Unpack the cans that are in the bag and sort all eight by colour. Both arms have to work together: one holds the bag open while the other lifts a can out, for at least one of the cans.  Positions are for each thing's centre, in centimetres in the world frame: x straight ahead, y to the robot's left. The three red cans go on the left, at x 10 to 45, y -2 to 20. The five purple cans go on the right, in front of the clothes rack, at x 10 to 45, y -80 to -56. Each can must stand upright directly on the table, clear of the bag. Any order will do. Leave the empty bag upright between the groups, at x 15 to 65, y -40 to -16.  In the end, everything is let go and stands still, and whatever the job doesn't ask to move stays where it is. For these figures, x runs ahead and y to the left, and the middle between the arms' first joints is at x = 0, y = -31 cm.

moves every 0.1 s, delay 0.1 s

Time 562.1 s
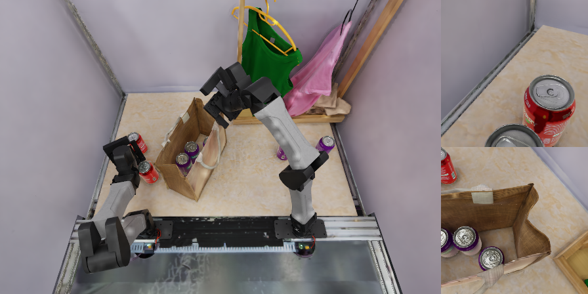C560 R501660373454576546557485581074 L393715363456541580587499549062

hold
hold
hold
R484498500499495507500 L500505499
R468497499497490513500 L500509499
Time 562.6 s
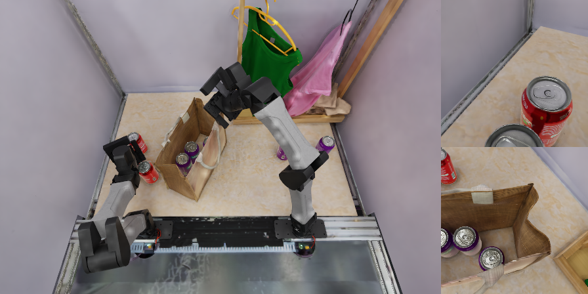C560 R500660373454576546557486581074 L393715363457541580588498548062

R449498505499488518500 L499508499499499500514
R436500513501487521500 L500506499499499500513
R434515512501488516500 L500506498498499500512
R437531509500490510500 L501510495495500500500
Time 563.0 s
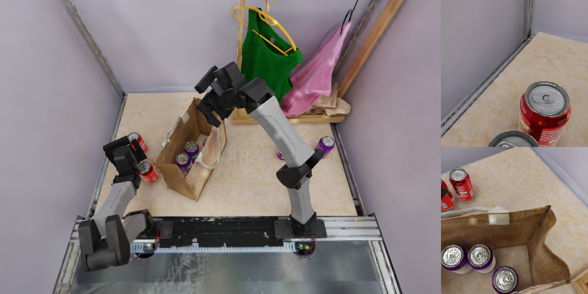C560 R489660374440569541551494586074 L393714365457537582588497548075

R449552505497492501500 L503513485490499499500
R460563505495495496500 L505512477486499498500
R475568506493498491500 L507503471486498498500
R486569506493500488500 L507492469487497498500
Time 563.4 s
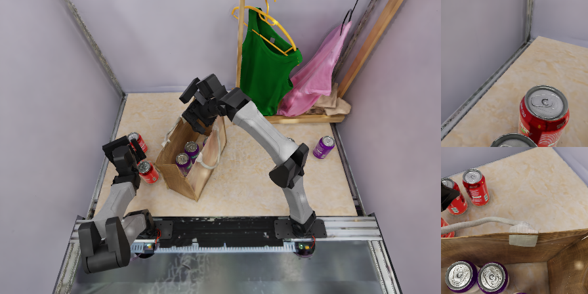C560 R475676375438572532545498589074 L393713364457537582588497548074

R503563506494499486500 L512483468484500498500
R516557505495497485500 L517483464479503497500
R528546505496497487500 L522476468471509494500
R534539505497496488500 L525471472465514493500
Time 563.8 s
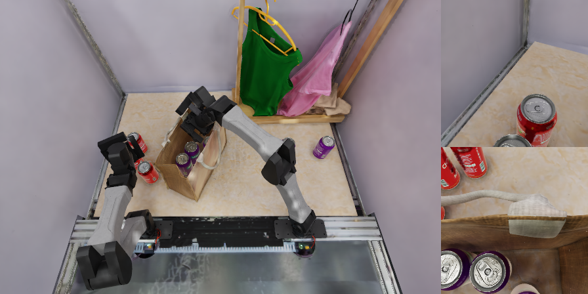C560 R474694375448581525543500590074 L396700360459538583589498545074

R535534504497497490500 L527470479461518491500
R530524503498498493500 L530477481458521489500
R518509502501498497500 L528488482458520488500
R511497501 L525492483460519487500
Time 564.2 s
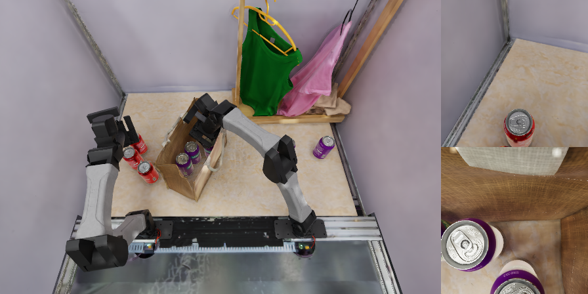C560 R483707375458589518542501591074 L401678365473555579595501532074

R508491502503499501500 L519497482468514489500
R508490501 L513499482475510491500
R508490501 L511509476480507493500
R508490501 L510513474483504495500
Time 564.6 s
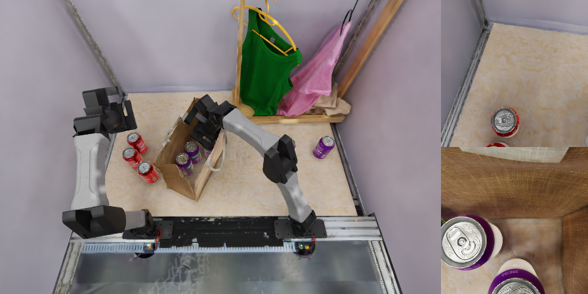C560 R483708375458589518541501591074 L403670370486569571598500520074

R506497502 L508516474485503496500
R503503504 L507515476486502497500
R501510505 L506513479488502497500
R500516505 L506512480488501497500
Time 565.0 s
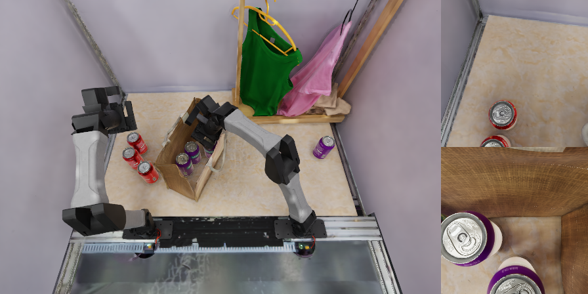C560 R484708375457588519540500592074 L404670368489573568598499517074

R500520504 L505510482489501497500
R500521503 L504509484491500498500
R500520501 L503507486493500498500
R501520501 L502506489495500499500
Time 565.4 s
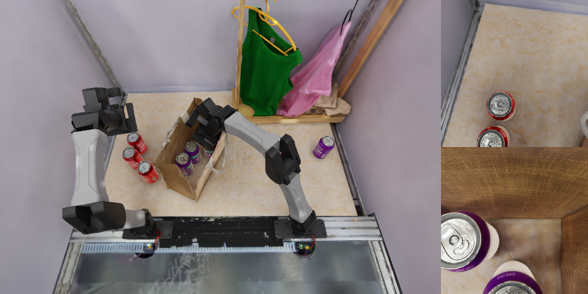C560 R484712376456588520539499592074 L405672365491577563599498517074

R501516500 L501503493497500499500
R501510500 L500501497
R501507500
R501507499
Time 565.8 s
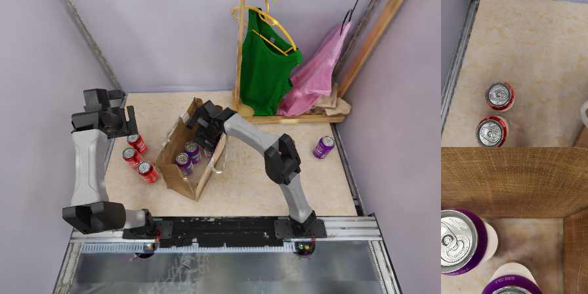C560 R484715377456588520539499592074 L406673363492580560599498516074

R501507499 L499499502
R501507499 L499499502
R502506499 L500499502
R502506499 L500499502
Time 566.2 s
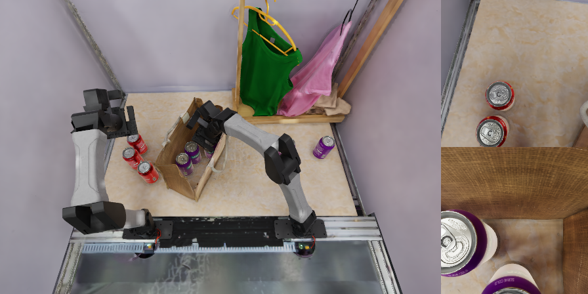C560 R484715377456587520539498592074 L406673363492580560599498517074

R502505498
R502505498
R502505498
R502505498 L500499502
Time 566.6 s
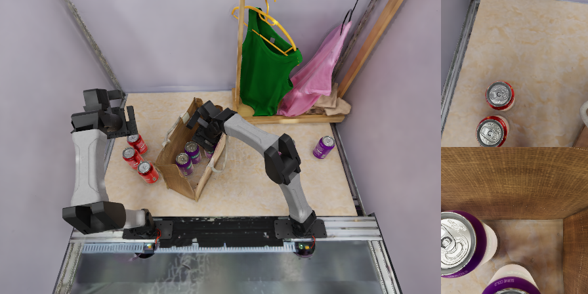C560 R483716377456587520540499592074 L406673363492580560599498517074

R502505498
R502504498
R501504499
R501503499
R501503499
R501503499
R501503499
R501503499
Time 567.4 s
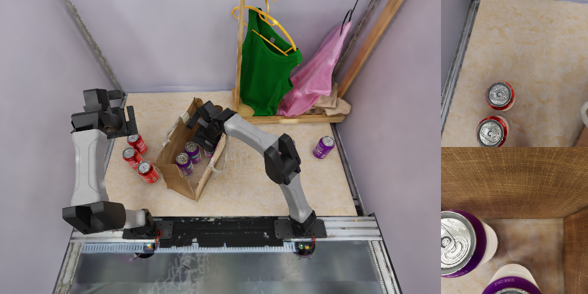C560 R484716377456587520540499592074 L406673363492580560599498517074

R501503499
R501503499
R501503499
R501503499
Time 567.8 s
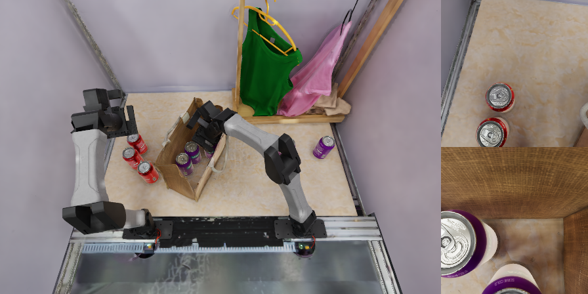C560 R484716377456587520540499592074 L406673363492579560599498516074

R501503499499500499472
R501502499499500499472
R501501500500499499483
R501501500500499499484
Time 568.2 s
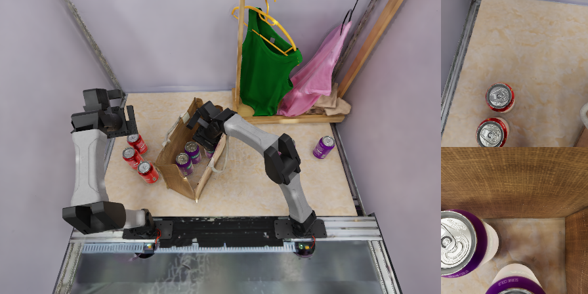C560 R484716376456588520541500591062 L406673363492579560599498516074

R501501500500499499484
R498482503503499502490
R495463505505499504490
R494453505506500505490
R492443506507500507490
R487430510511502511490
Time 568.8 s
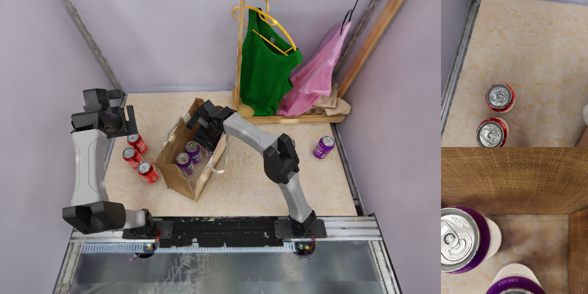C560 R485715375459590516541502591062 L406673363492579560599498516074

R482421512513503514490
R479413513515505517490
R478407511516506519490
R478399508517507523490
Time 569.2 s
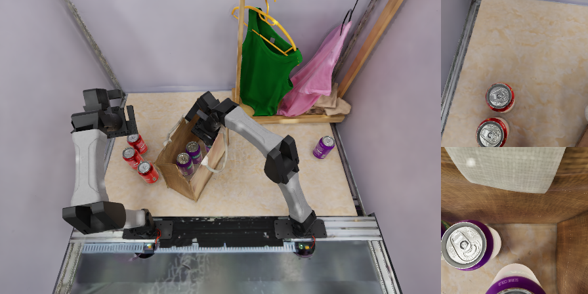C560 R484702376457588521545500589062 L406673363492579560599498516074

R478393506518508525490
R483397502516509524490
R486399498515509524490
R489412495514507521490
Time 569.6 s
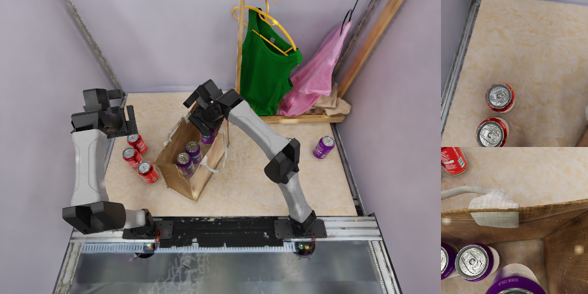C560 R482686379451581531554500584062 L406673363492579560599498516074

R492424492512505518490
R492432492512502516490
R490433494513500517490
R487435497515498517490
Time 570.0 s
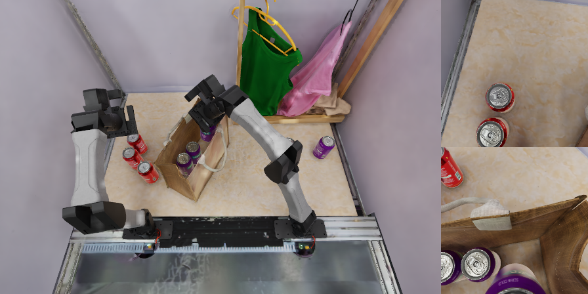C560 R483681378452581535560502580062 L406673363492579560599498516074

R486436498515498517490
R487437498515497516490
R487436498515497516490
R488439498515497516490
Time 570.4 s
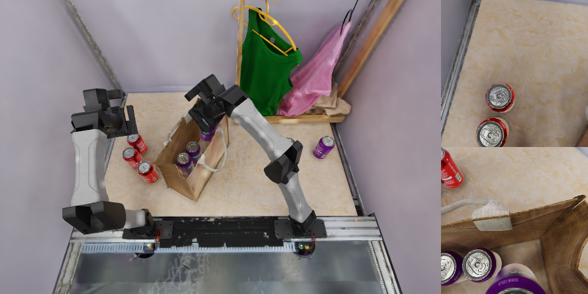C560 R483680378451580535561502579062 L406673363492579560599498516074

R490446499513498514490
R492457501511498512490
R492473505508499509490
R492488507505499506490
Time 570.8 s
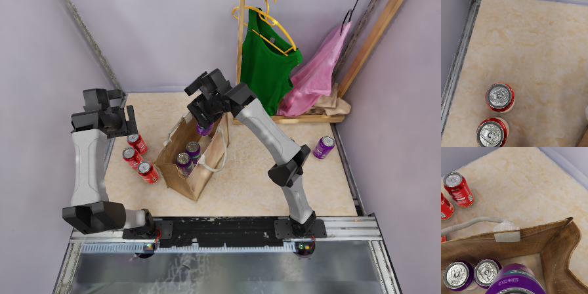C560 R482667376444571542559500580062 L406673363492579560599498516074

R493500507502499503490
R495505504
R498507502
R500509501
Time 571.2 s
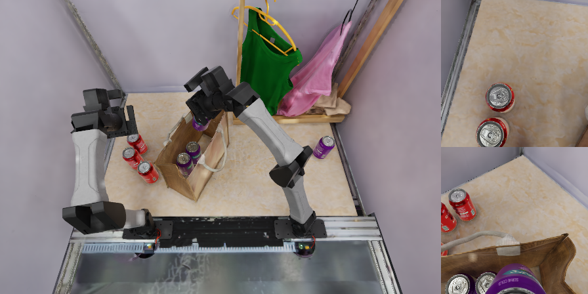C560 R479663377440566544559500581062 L406673363492579560599498516074

R501508501
R501505500
hold
hold
